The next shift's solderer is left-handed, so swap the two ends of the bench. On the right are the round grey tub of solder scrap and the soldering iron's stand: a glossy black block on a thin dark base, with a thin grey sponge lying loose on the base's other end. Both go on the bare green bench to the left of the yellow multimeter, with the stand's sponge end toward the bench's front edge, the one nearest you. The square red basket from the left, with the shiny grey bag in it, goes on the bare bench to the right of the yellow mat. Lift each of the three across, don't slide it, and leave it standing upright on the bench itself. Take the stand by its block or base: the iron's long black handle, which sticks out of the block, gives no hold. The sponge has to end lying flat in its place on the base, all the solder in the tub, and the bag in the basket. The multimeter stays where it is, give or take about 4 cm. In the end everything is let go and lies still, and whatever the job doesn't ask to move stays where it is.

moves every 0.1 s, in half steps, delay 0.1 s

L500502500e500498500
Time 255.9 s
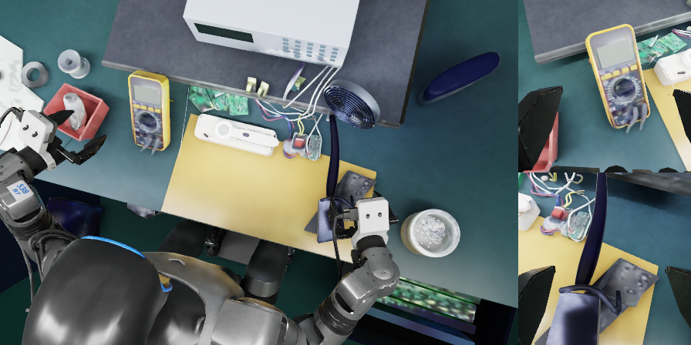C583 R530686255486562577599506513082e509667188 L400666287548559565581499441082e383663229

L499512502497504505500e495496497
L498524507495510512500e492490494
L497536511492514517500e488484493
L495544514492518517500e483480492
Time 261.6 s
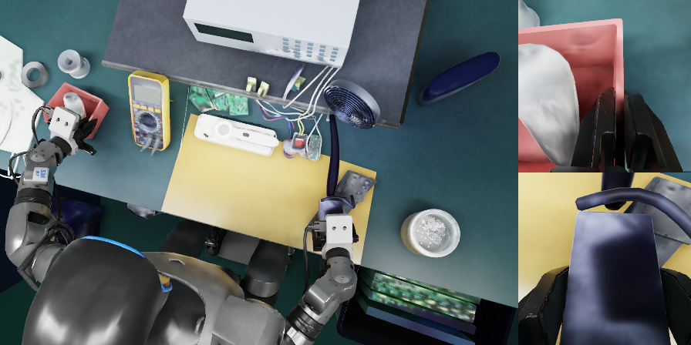C583 R521711243497573568600501503058e492668179 L378709300527568568587512453005e379656231

R501484498 L504480499
R502466499 L506454498
R501450504 L504432505
R500448508 L507434509
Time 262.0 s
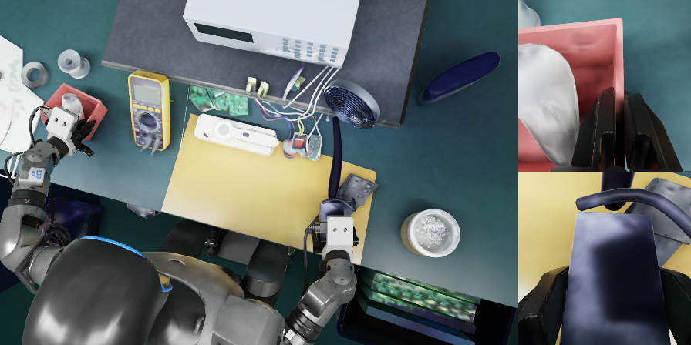C583 R522709241499575566600501500058e492668179 L377704299526570566587513452005e377653230

R500454508 L507446511
R496470509 L504468507
R496480509 L502480506
R496486507 L500490506
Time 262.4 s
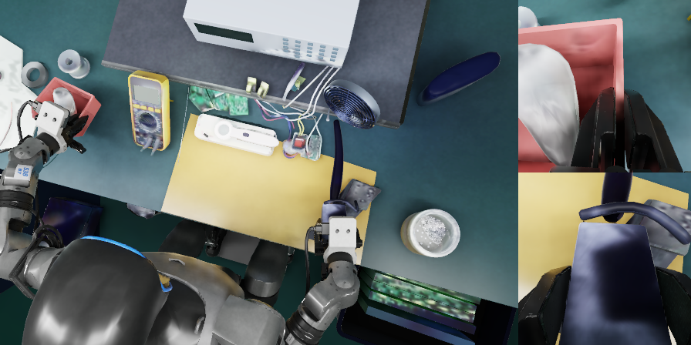C583 R523705241500575566600501499058e494667178 L379698300527569567587512452005e375648229

R496488507 L497492505
R496488509504496501490 L497492505
R496488509504496501490 L497492505
R498490507 L499494504
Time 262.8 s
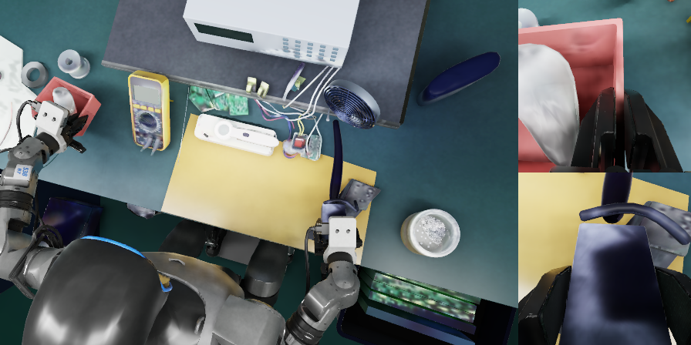C583 R522704242499575566600501500058e494667178 L378698300527569567587512452005e375648229

R500492506 L499496502
R501496504
hold
hold
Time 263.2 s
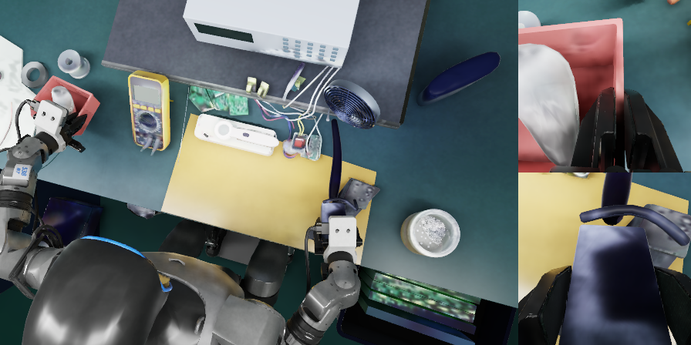C583 R522703242498574567600501501058e494667178 L378697300527569567587512452005e375648229

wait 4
R500508500
R500516500
R499524498
R497528497
R495524495
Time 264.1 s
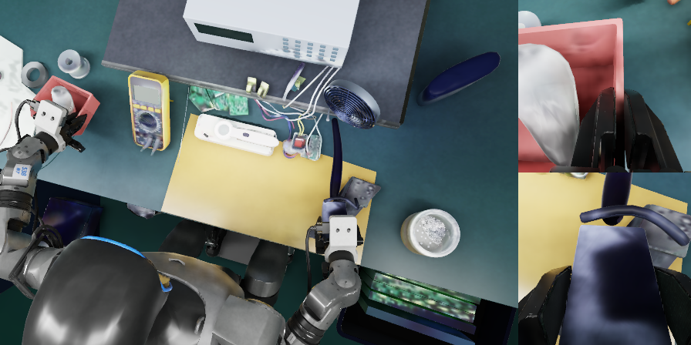C583 R523705243499573568600500502058e494667178 L378697300527569567587512452005e375648229

R495522495
R493522498
R493522498
R495522495
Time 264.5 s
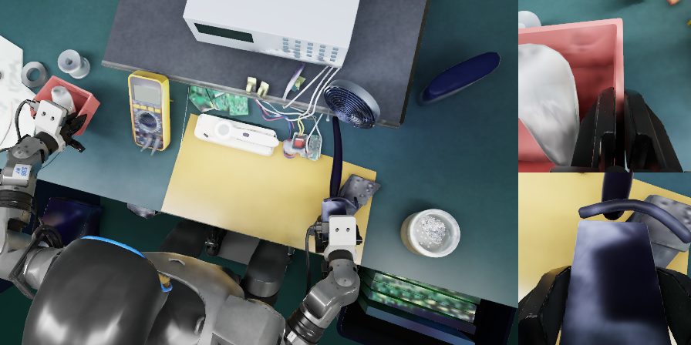C583 R523707243499573568600500502058e493668179 L378697300527569567587512452005e375648229

R495520495
R495518495
R495514495496500501514
R495510495496500501513
